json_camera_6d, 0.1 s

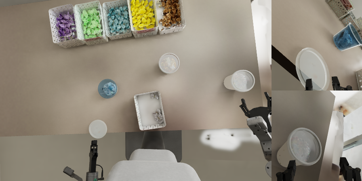R 464 31 624, 4 -88 48, 63 -35 -69, 72. L -218 273 837, -1 -94 33, 47 -30 -83, 33. Camera 860, -11 -2 -99
{"right": {"position": [0.464, 0.031, 0.624], "rotation": [-0.773, -0.329, -0.542, 0.633, -0.348, -0.692], "gripper": 0.072}, "left": {"position": [-0.218, 0.273, 0.837], "rotation": [-0.884, -0.144, -0.444, 0.466, -0.302, -0.831], "gripper": 0.033}}

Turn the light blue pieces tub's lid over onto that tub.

{"right": {"position": [0.464, 0.031, 0.624], "rotation": [-0.773, -0.329, -0.542, 0.633, -0.348, -0.692], "gripper": 0.072}, "left": {"position": [-0.215, 0.280, 0.840], "rotation": [-0.920, -0.109, -0.376, 0.391, -0.300, -0.870], "gripper": 0.032}}
